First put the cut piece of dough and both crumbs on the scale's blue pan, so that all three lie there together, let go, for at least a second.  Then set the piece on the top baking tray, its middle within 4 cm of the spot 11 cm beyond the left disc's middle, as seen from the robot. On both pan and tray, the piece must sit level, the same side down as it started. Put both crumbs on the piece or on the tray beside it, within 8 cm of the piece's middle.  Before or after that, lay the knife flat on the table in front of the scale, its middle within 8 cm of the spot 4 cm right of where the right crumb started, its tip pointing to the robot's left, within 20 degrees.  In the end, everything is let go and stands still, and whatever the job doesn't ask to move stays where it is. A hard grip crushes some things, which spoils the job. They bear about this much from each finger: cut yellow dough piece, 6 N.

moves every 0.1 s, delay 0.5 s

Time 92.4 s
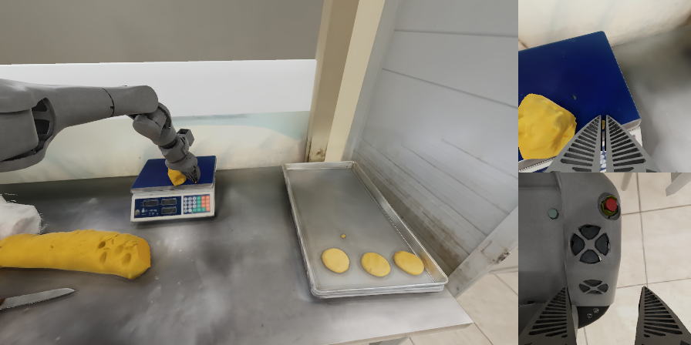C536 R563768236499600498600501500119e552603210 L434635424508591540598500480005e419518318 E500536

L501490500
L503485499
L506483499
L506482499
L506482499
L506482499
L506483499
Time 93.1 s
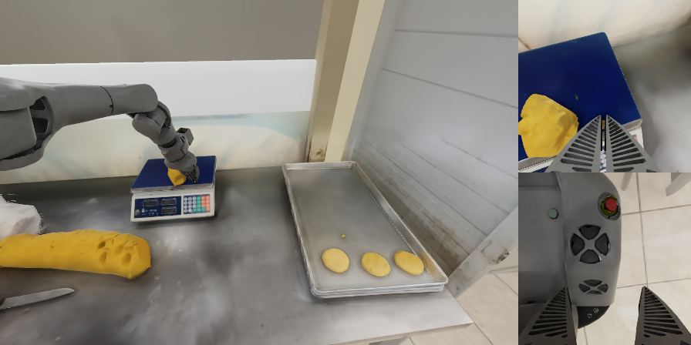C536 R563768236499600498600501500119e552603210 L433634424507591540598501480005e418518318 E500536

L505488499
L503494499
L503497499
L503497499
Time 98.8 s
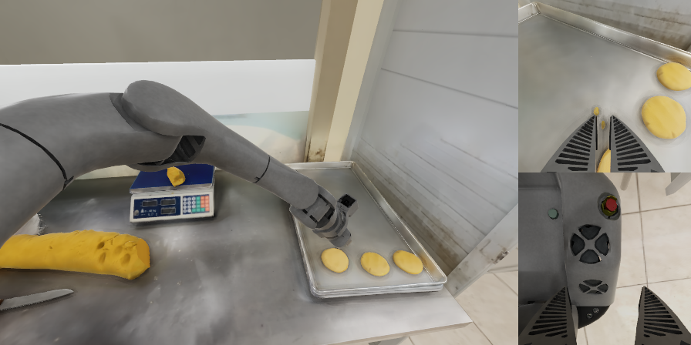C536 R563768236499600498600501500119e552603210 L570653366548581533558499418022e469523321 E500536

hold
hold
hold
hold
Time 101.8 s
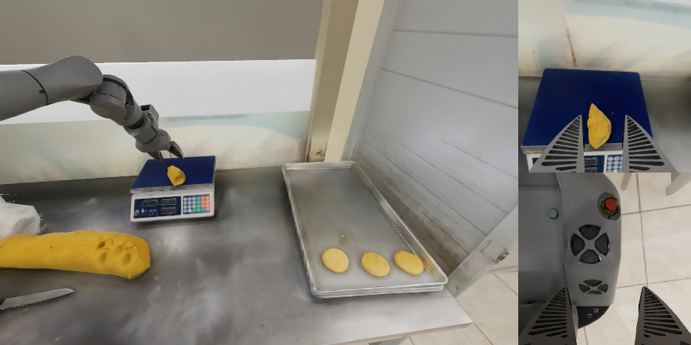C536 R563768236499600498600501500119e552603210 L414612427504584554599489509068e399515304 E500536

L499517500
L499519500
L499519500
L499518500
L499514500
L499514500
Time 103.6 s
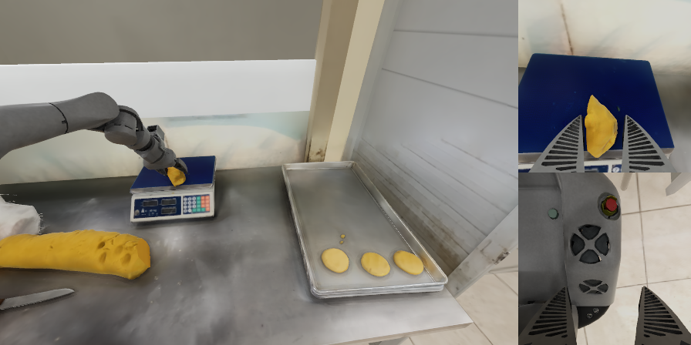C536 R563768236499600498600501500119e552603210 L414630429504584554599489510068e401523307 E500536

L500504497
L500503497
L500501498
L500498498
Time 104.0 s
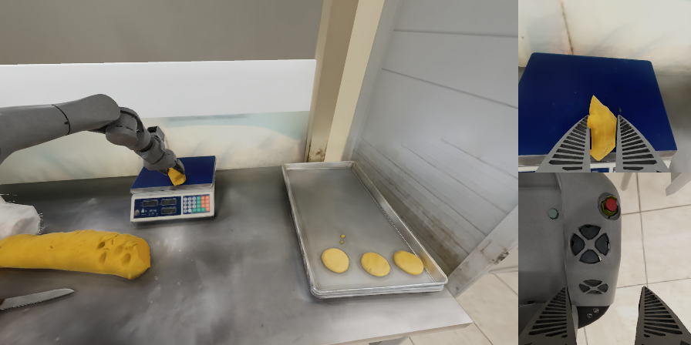C536 R563768236499600498600501500119e552603210 L414631429504584554599488510043e402524308 E500536

L500492499
L500486500
L501482502
L501481502
L500481502
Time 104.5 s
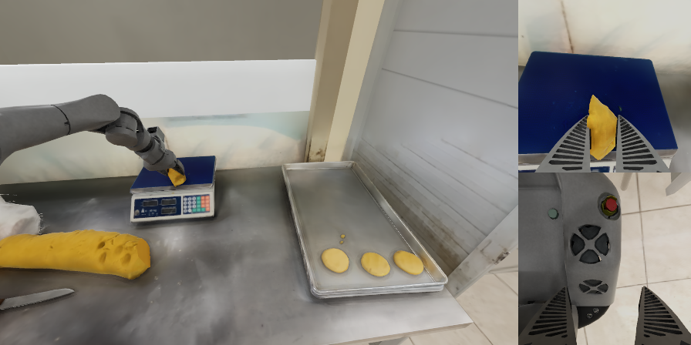C536 R563768236499600498600501500119e552603210 L414631429504584554599489510044e402523308 E500536

L500480502
L501480502
L501483502
L501489502
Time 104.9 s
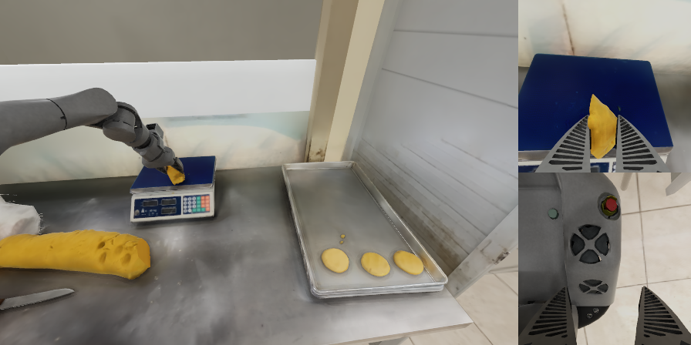C536 R563768236499600498600501500119e552603210 L414628428504585553599489510044e401522307 E500536

L500494502
L500496502
L501497502
L501497502
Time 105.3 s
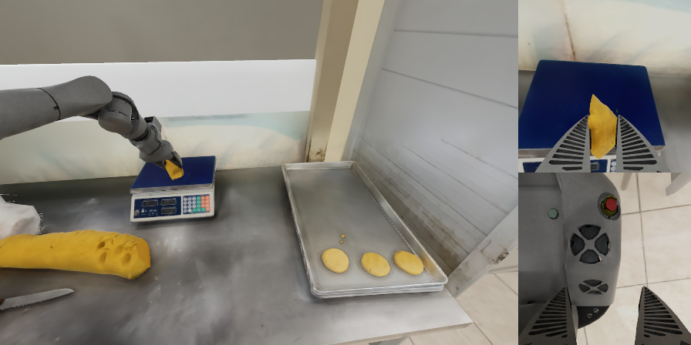C536 R563768236499600498600501500119e552603210 L414622428504585553599489510044e401519307 E500536

L501496502
L501497502
L501498501
hold
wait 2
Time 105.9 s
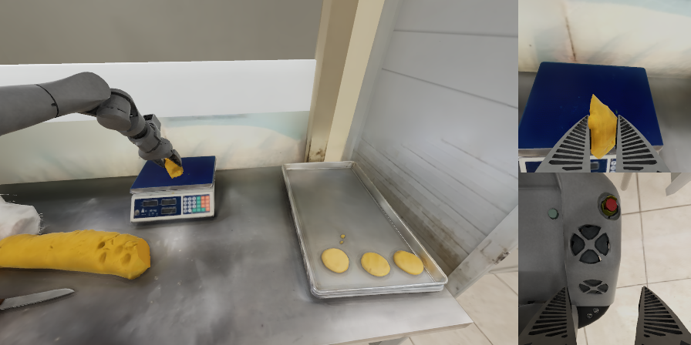C536 R563768236499600498600501500119e552603210 L413620428504585553599489510044e401518306 E500536

hold
L512501502501502500500e502500502
L544502507501507500500e511500509
L589504510502513500500e524501519
L633507505502518500500e537501526
L664511490502523500500e549500529
L608506490502515500500e533500518
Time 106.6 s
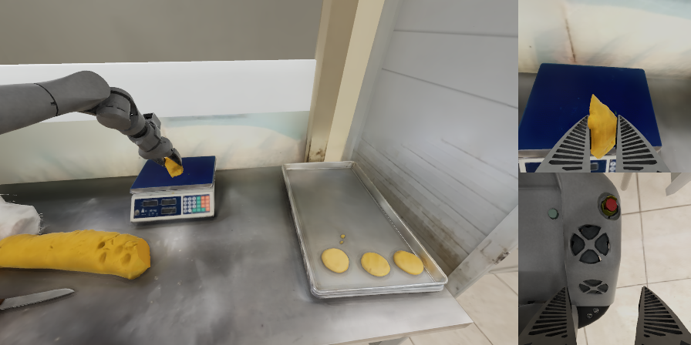C536 R563768236499600498600501500119e552603210 L414619428504584553599489510044e402518307 E500536

L614507476502516500500e538500517
L644514455501521500500e553500519
L614511460500517499500e541500514
L605512448500516500500e543500510
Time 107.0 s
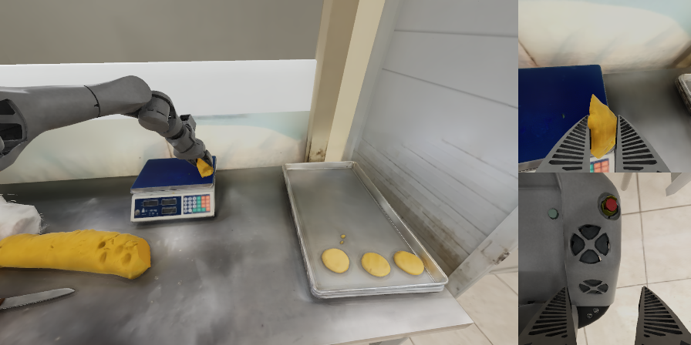C536 R563768236499600498600501500119e552603210 L452622430514583553599489491044e411518313 E500536

L616519426500519501500e553500508
L589514440500515500500e540500505
L572513440500513501500e537501502
L570517430499513502500e540501500
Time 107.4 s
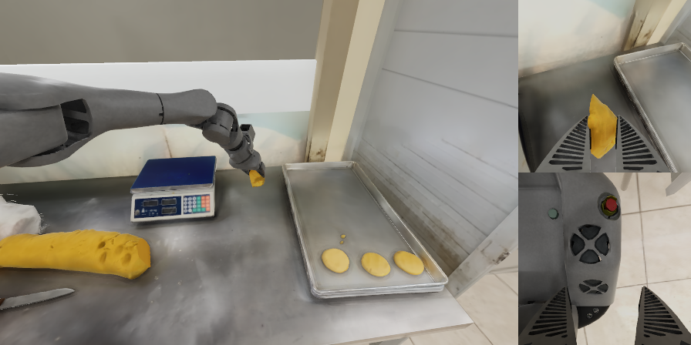C536 R563768236499600498600501500119e552603210 L508626417530583548592488464044e430518321 E500536

L569518422498514501500e540501499
L539511452500509501500e525501498
L515504481500504500500e511500499
L503501497
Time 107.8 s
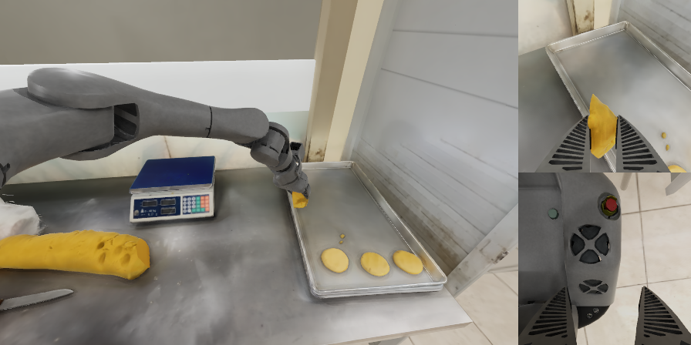C536 R563768236499600498600501500119e552603210 L538632397537583542585488448044e444518324 E500536

hold
hold
hold
L500507501
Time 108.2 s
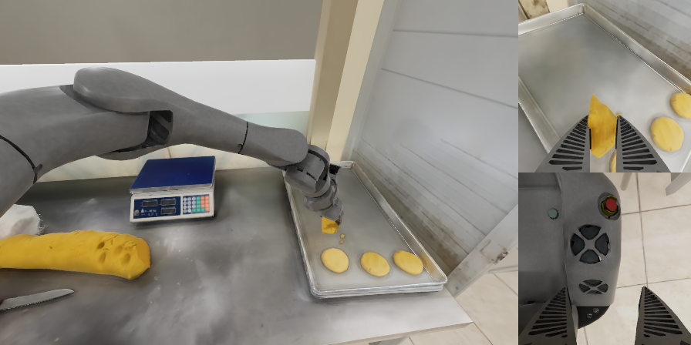C536 R563768236499600498600501500119e552603210 L559637374541584535577489437044e455519324 E500536

L500513501
L500517500
L501517499
L501511499
L500511500
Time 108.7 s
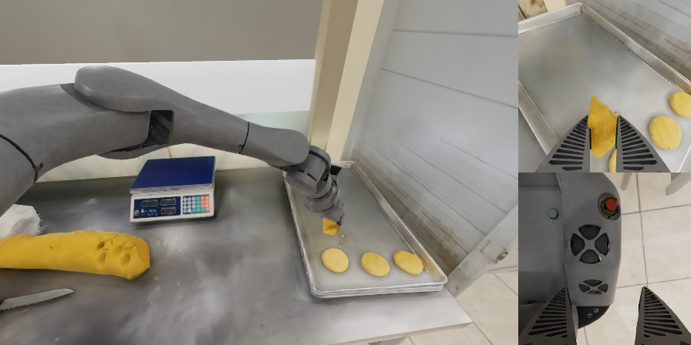C536 R563768236499600498600501500119e552603210 L559638374541584534576488437044e456519324 E500536

L500514501
L500517500
L501517499
L500512499
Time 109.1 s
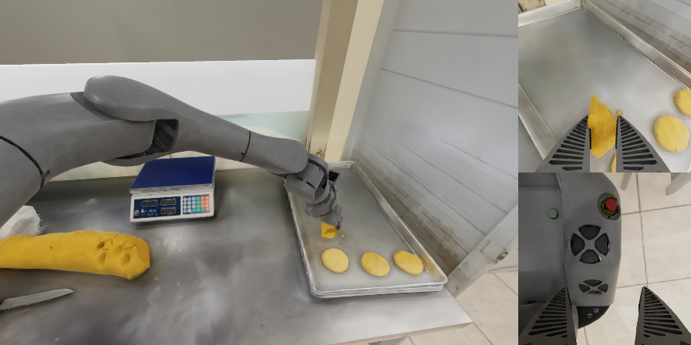C536 R563768236499600498600501500119e552603210 L559643374541584534577488437044e457522324 E500536

L500508499
L500507500
L500506500
L501504500
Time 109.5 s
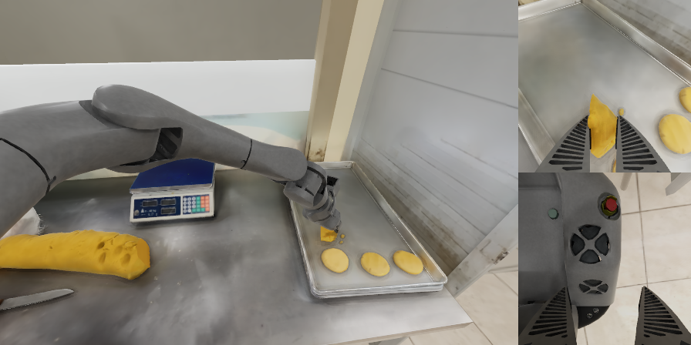C536 R563768236499600498600501500119e552603210 L559647374541584534577488437044e458524324 E500536

L501503500501500501525
L500502500501500501525
L499502500500500500514
L499502500
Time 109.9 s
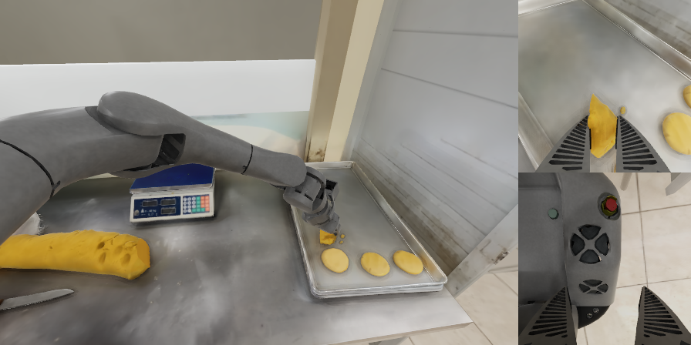C536 R563768236499600498600501500119e552603210 L559650374541584534577488437044e459526324 E500536

hold
hold
hold
L500494500
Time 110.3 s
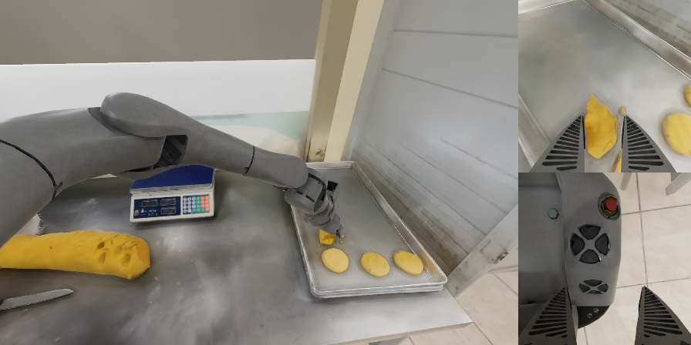C536 R563768236499600498600501500119e552603210 L560651374541584535577489437067e460527324 E500536

L500488500
L500484501
L499484500
L499484500
L499484500
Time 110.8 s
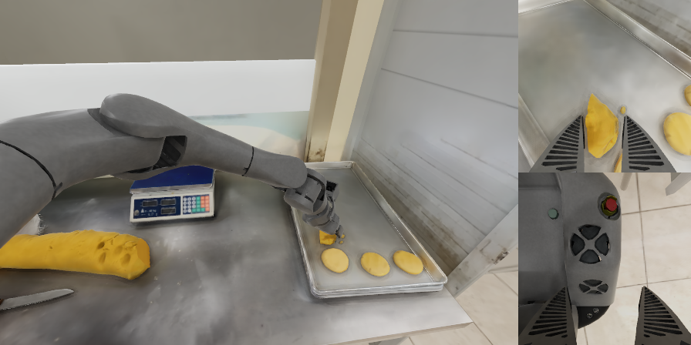C536 R563768236499600498600501500119e552603210 L560651374541584535577489437067e459527324 E500536

L499484499
L499484499
L499483499
L499484500
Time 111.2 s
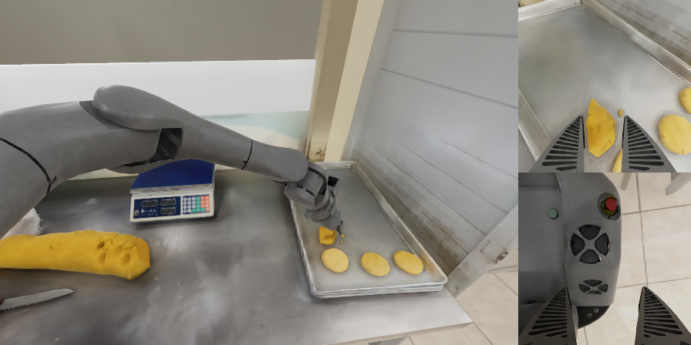C536 R563768236499600498600501500119e552603210 L560646374541584535577489437067e458524324 E500536

L499490499
L499496499
L499499498
hold
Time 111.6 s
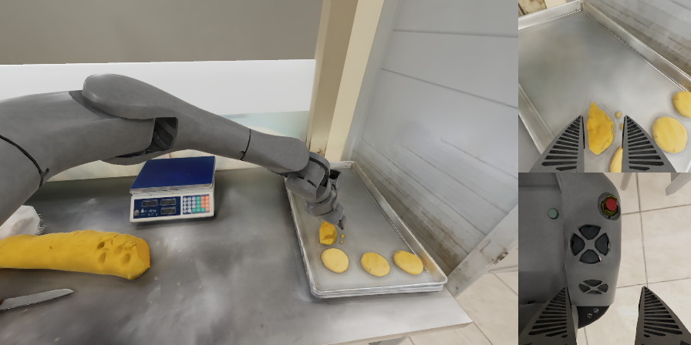C536 R563768236499600498600501500119e552603210 L560640374541584535577489437067e457520324 E500536

hold
hold
hold
hold
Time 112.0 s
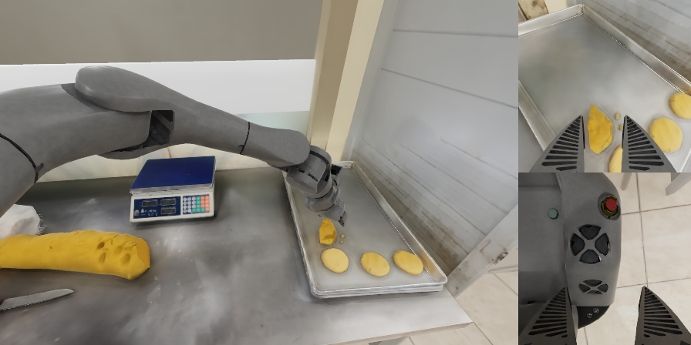C536 R563768236499600498600501500119e552603210 L560637374541584535577489437067e456518324 E500536

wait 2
L499500502501501500500e500499500
L496498508502502500500e497498500
L492497517505504500500e493496500
L486496524507507500500e489494500
L480494528508509500500e485491500
L474493529508511500500e481489499
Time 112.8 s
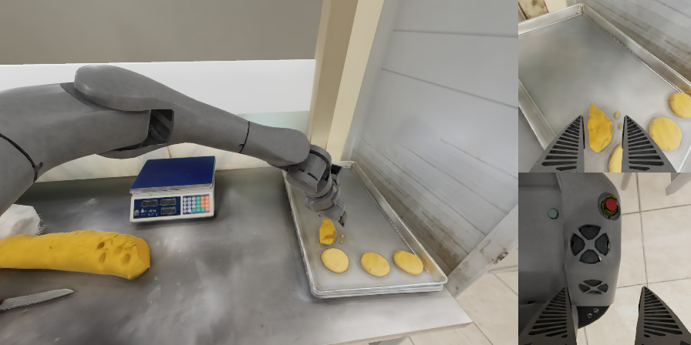C536 R563768236499600498600501500119e552603210 L559637374541584535577489437067e456518324 E500536

L467494529508513502500e479487498
L458495526508515504500e476486497
L449497521507516506500e474485496
L439501515505517508500e472485494
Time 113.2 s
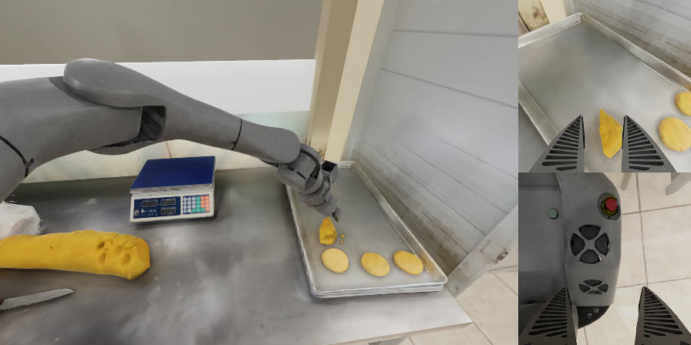C536 R563768236499600498600501500119e552603210 L556636380544582537572493431067e453516324 E500536

L429504509503517510500e471484493
L419507502501516512500e470485491
L412508494499516514500e469485489
L405510487496515515500e469486488
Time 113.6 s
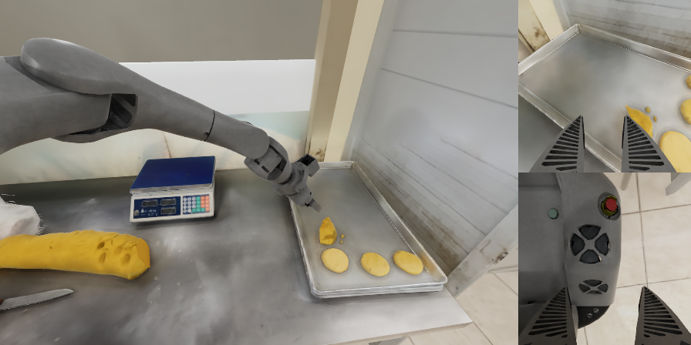C536 R563768236499600498600501500119e552603210 L542634389548580536556503417067e445511323 E500536

L399510481494513516500e470487487
L397508476493510516500e471488486
L399505472491509516500e473490485
L403502469490507515500e475492486
